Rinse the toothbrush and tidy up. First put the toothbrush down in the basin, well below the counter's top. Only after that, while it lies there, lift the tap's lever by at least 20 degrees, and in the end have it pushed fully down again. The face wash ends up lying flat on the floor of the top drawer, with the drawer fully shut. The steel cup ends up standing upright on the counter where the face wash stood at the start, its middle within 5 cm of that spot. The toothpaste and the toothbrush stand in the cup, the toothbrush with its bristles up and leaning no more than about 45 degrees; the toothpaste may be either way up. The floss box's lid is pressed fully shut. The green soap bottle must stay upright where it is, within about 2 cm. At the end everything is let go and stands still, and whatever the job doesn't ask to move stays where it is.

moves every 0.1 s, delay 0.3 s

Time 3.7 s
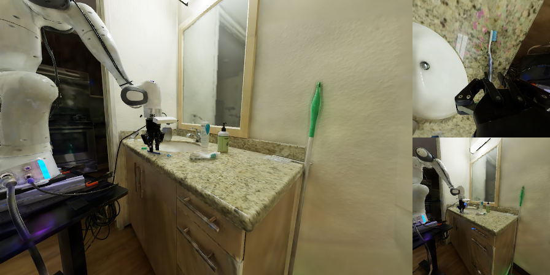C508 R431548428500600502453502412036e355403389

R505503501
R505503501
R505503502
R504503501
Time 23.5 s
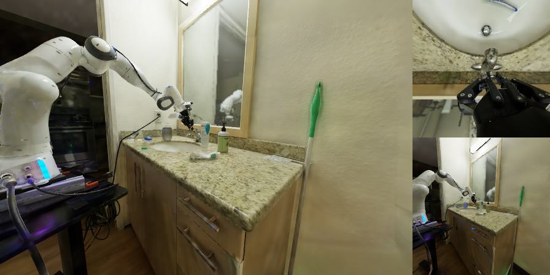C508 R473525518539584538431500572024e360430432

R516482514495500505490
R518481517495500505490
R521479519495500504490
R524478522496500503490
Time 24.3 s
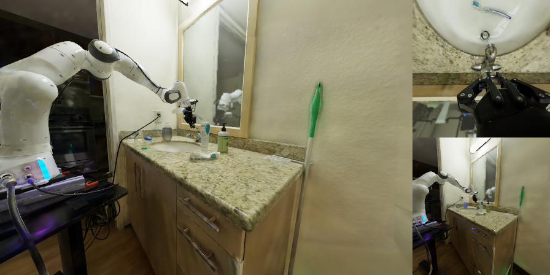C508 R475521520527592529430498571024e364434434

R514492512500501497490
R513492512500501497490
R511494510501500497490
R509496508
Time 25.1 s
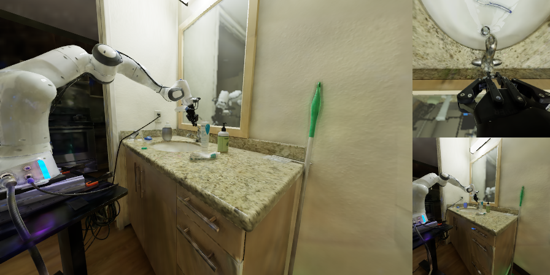C508 R479517524528592528431499572024e367438435

R499503500
R499503499
R499503499
R499503499
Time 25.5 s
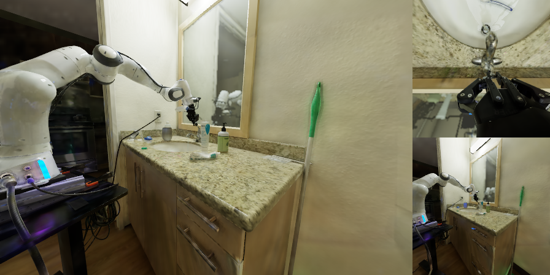C508 R480517525529591528431500572024e368439435

R499503499
R494506494501500498490
R489508490503500496490
R485513486505500494490
R481517482506500494490
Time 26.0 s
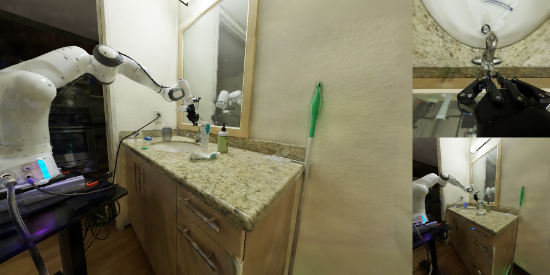C508 R480517525529591528431500572024e367439435

R477522479506499495490
R473527475506499496490
R471533473504499498490
R469538472502499499490
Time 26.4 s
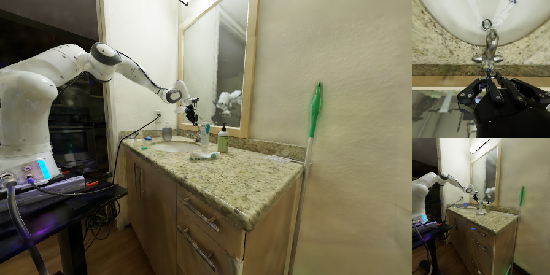C508 R480517525536587533431501572024e365436435

R468543471
R468546470498499504490
R468548471496499506490
R472544474496499506490
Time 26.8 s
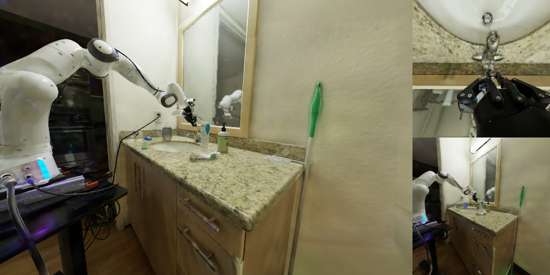C508 R478518523543581539431501572024e362432433

R475541477496499505490
R479537480497499504490
R481534483497499503490
R483530484497499503490
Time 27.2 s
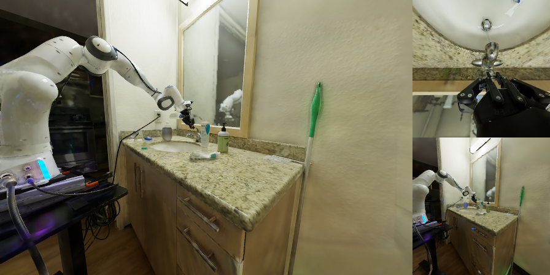C508 R474523519542582540431500573024e361430432

R482532483497499503490
R481534483497499504490
R481534482497499504490
R481534482496499504490
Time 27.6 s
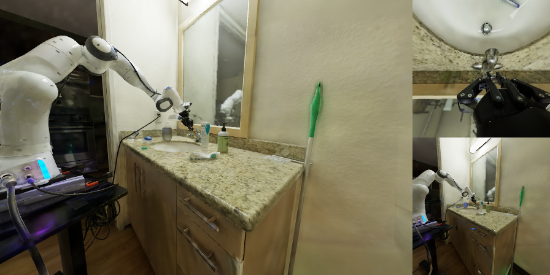C508 R473526518542582540431500573024e361430431

R481534482496499505490
R481534482496499505490
R481534482496499505490
R481534482496499505490
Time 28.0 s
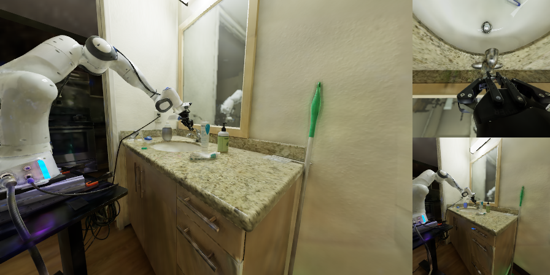C508 R473526518543581540431500573024e361430431

R481534482496499505490
R481534482495499505490
R489519490495499505518
R497505497495499505518
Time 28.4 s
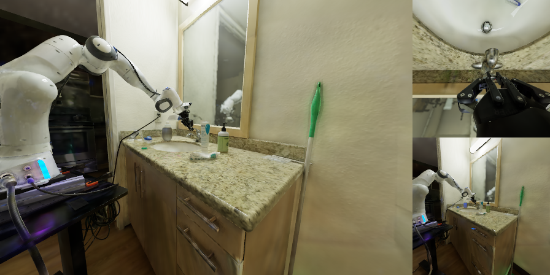C508 R473526518543581541431500573024e361430431

R497505497495499505518
R498502499497499504512
R492493497498499503500
R487487493498499503500
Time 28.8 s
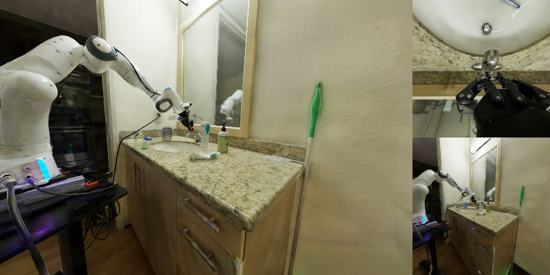C508 R473527518542582539431500572035e361430431

R476476480500500506500
R463466468503501510500
R446466449508503518500
R430471432512504526500
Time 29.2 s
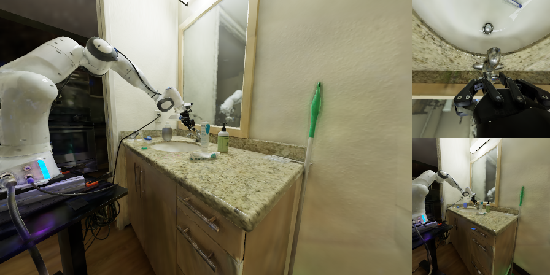C508 R475526518542582538431501572042e361430431

R422479419516505531500
R417484413518505533500
R424490409518504530500
R430494407518504527500
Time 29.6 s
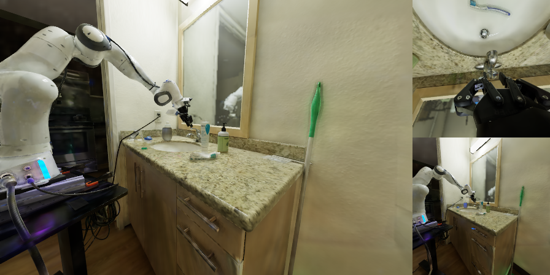C508 R469518508535584542437488576042e359420422

R441500407516503522500
R449504408515504519500
R458507410514504516500
R465509413514505515500
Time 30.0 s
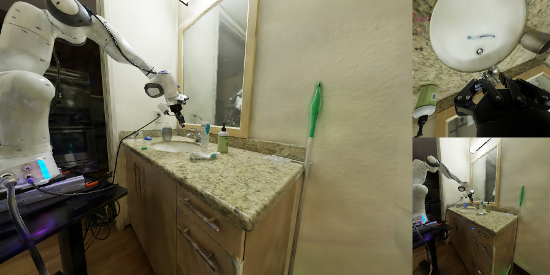C508 R458516482518583552451462578042e357408401

R471510416514505513500
R475511419514505511500
R480512423513505510500
R483513425513505509500
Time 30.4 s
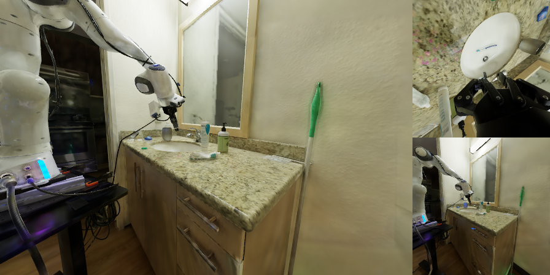C508 R455519453511580559464448578042e356403385

R487514428512506508500
R490516430512506507500
R494521431512507507500
R498525432512508506500
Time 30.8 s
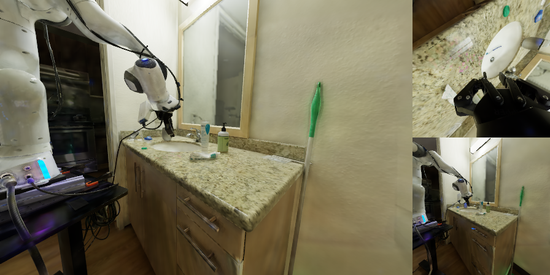C508 R456523426510576564476439576042e357402378

R504528432511509506500
R510530433511510505500
R514533434511511505500
R517536434512512504500
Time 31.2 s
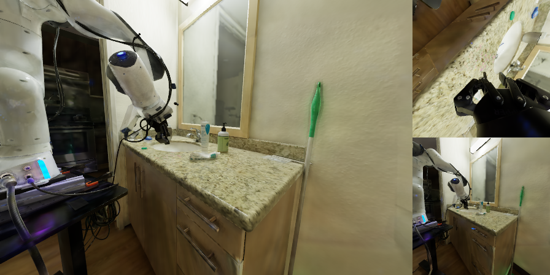C508 R458528401513570570487431571042e362404376

R520541435513514504500
R523544437515516503500
R526549441517520501500
R529552444518522500500
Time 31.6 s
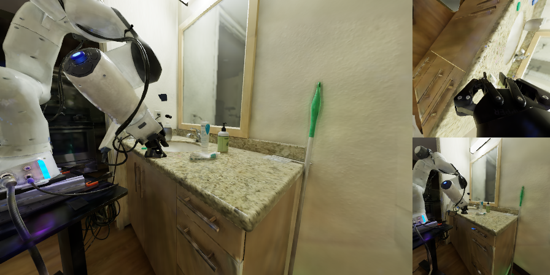C508 R462536377520564574500424565042e378412379

R532554447520525499500
R534554449521527498500
R538552458520526497500
R541549465519525498500
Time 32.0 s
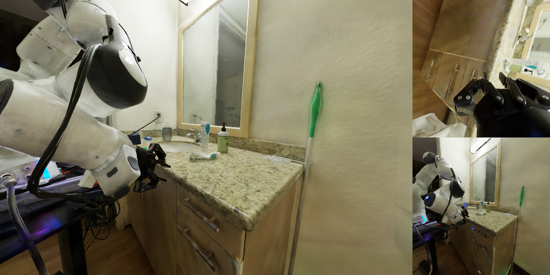C508 R470550355536554576516416552042e397428373

R536534487514516498500
R531519505509508499500
R522504513505503499500
R516493512504502499500
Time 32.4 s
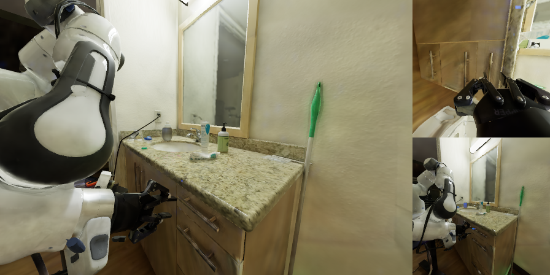C508 R479568340557541571526409532042e408445361

R509489507503502499500
R504490504
R502491504
R501492504
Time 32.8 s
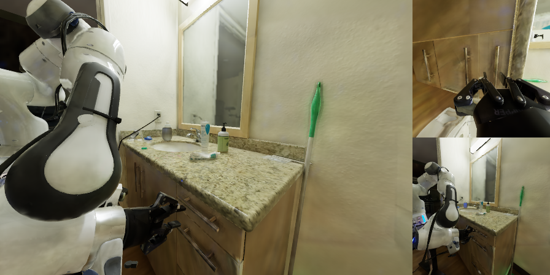C508 R485573342560537571526407526042e411453358

R501492504
R499493505
R498494505
R497494504
